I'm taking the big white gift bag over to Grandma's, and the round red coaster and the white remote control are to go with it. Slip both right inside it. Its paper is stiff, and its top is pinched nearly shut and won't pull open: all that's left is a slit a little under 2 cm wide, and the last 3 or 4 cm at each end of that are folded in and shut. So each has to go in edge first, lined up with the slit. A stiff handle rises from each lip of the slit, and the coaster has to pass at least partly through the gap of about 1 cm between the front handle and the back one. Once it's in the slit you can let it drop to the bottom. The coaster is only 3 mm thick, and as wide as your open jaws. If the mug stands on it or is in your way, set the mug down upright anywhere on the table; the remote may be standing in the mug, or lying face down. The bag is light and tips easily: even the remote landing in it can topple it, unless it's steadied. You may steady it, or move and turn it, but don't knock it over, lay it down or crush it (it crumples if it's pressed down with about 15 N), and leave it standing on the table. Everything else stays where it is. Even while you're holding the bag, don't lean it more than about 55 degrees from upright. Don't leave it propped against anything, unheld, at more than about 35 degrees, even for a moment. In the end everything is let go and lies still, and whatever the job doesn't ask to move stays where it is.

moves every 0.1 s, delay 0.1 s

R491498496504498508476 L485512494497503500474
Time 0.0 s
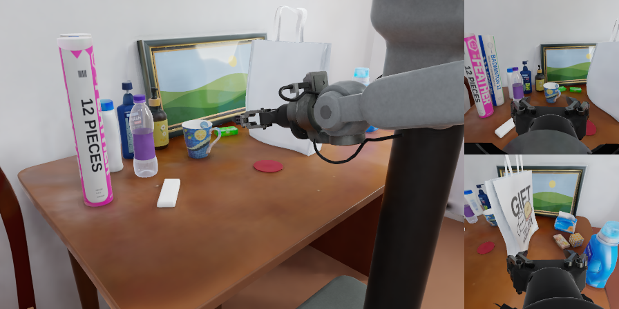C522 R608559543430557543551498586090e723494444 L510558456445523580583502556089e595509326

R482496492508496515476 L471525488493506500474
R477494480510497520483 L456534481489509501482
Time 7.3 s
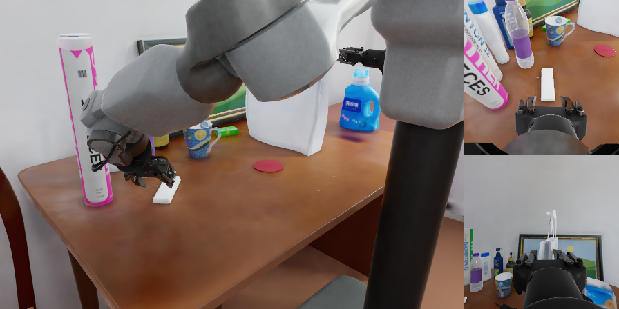C522 R564529531415493553553496585041e706525439 L458597440505573568600501492063e511506335

hold
hold
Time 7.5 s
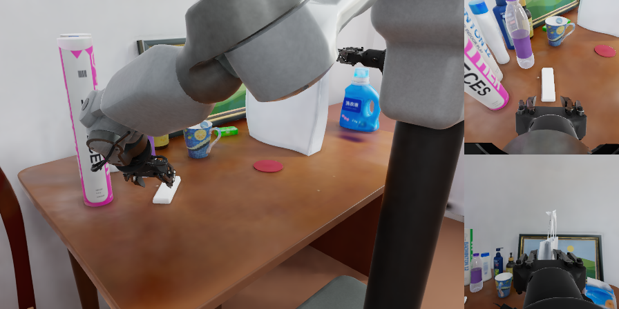C522 R564529531415493553553496585041e706525439 L458597440505573568600501492063e510506335

L501512509
L503522519500498500500
L505524521
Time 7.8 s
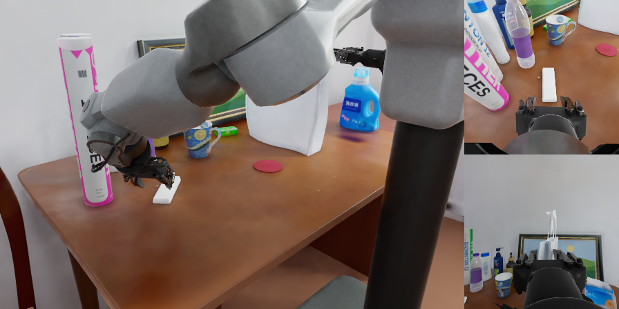C522 R564529531415493553553496585041e706525439 L458600442504574568600501493063e510508337

L505520517
L501517514
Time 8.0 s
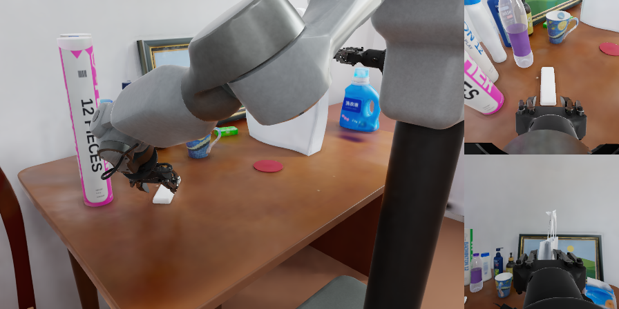C522 R564529531415493553553496585041e706525439 L459605446504574568600501493063e511513339

L502518514
L502511509
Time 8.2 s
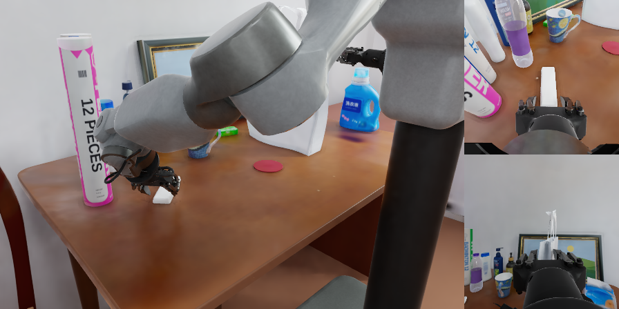C522 R564529531415493553553496585041e706525439 L459608449504574568600501493063e511516342

L502504503
hold
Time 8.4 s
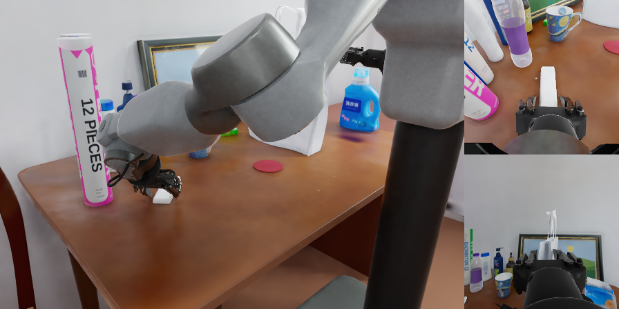C522 R564529531415493553553496585041e706525439 L459609450504573568600501493063e511518343

hold
L500501501500500499460
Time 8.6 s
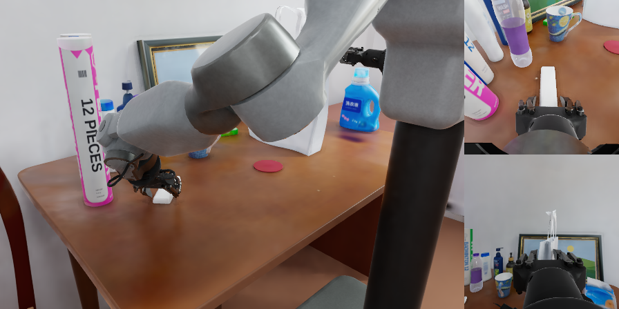C522 R564529531415493553553496585041e706525439 L459609450504573568600501493063e511518343

L500501501500500499460
L501501501500500500460
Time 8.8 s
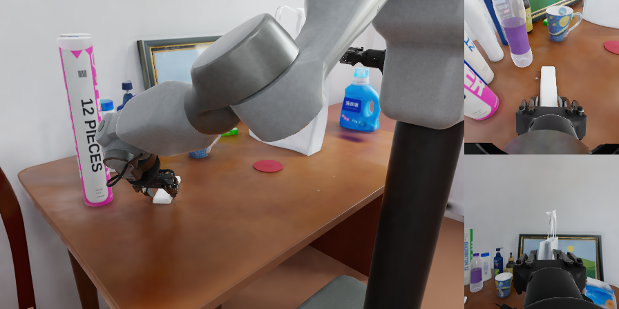C522 R564529531415493553553496585041e706525439 L459609450504573568600501493048e511518343

L502502500500500500460
L502501500500500500460
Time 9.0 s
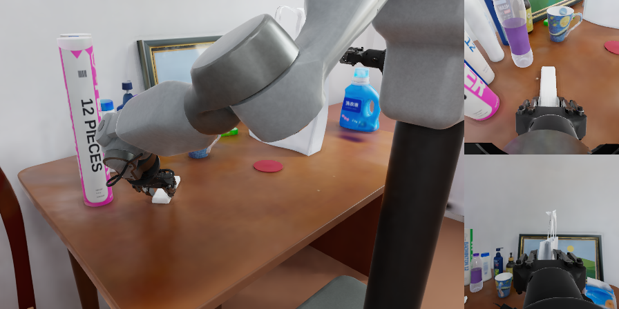C522 R564529531415493553553496585041e706525439 L459609450504573568600501494043e511518343

L502501500500500500460
L502493500
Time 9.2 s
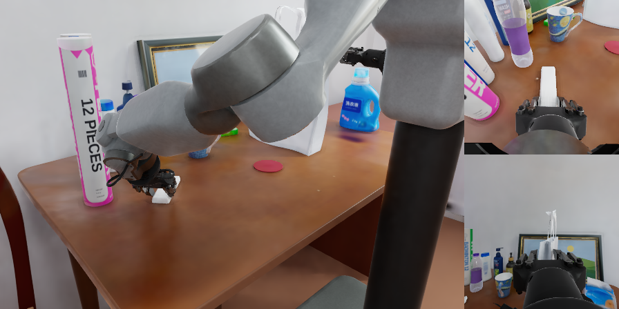C522 R564529531415493553553496585041e706525439 L459609451504573568600501494043e511518343

L501485500
L499466504501502502490
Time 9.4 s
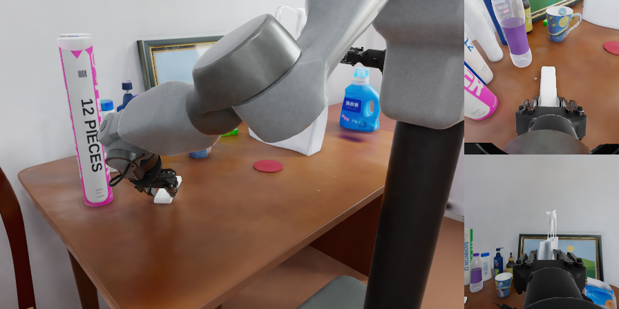C522 R564529531415493553553496585041e706525439 L460609450504574568600500494043e511518342

L496450509502503505490
L500447530506509514490
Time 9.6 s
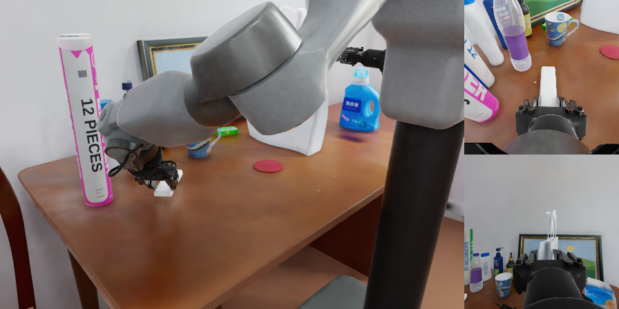C522 R564529531415493553553496585041e706525439 L460602451504573568600501493043e510515341

L505450548509516522490
L511451556510518523490
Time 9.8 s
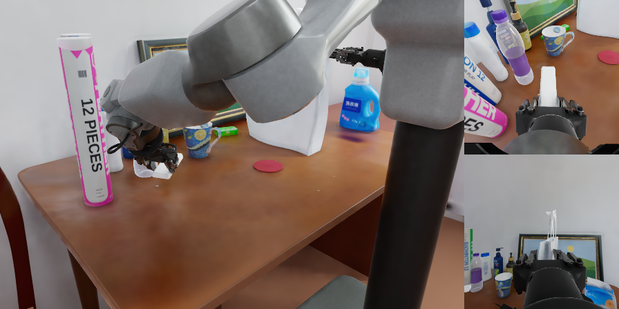C522 R564529531415493553553496585041e706525439 L460593458501570571598514486043e509512340

L510449557510517524490
L511450556511517524490
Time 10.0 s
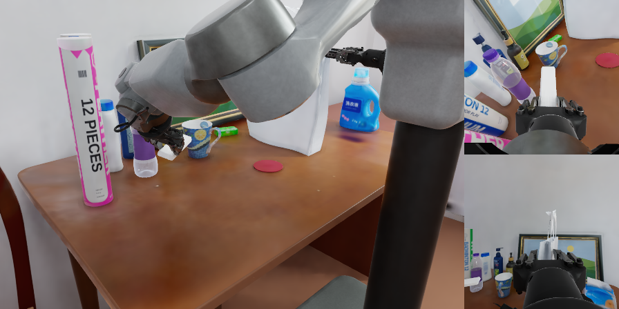C522 R564529531415493553553496585041e706525439 L462584469498566575592531475043e508512341

L513450556512516524490
L514451556512515524490
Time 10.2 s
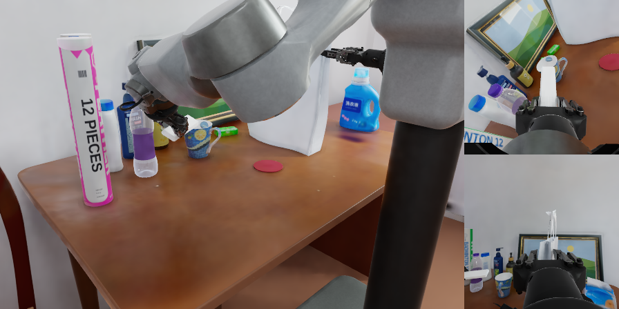C522 R564529531415493553553496585041e706525439 L464575479496560580581549468043e506514344

L516450556513515524490
L516449555513515525490
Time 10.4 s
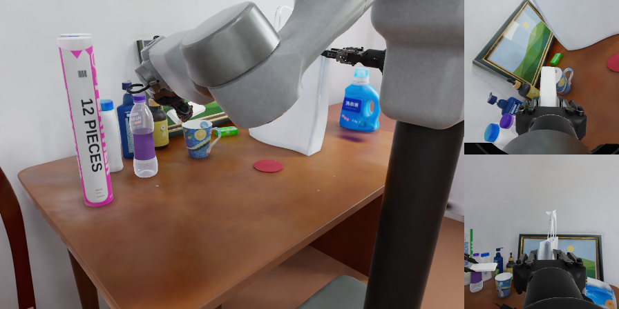C522 R564529531415493553553496585041e706525439 L467563493495550587563569464043e505517349

L516450554513515525490
L517449554514515525490
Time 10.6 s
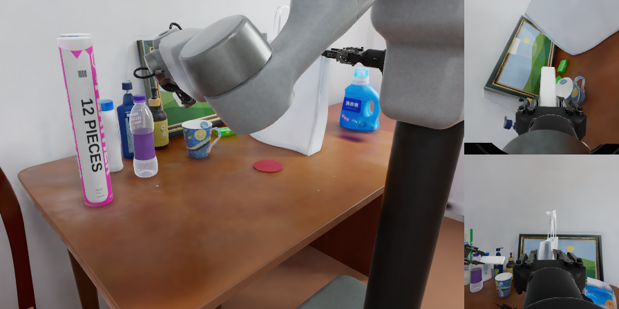C522 R564529531415493553553496585041e706525439 L469557501496544590549579464043e504520352

L517450553514515525490
L517452552513515526490
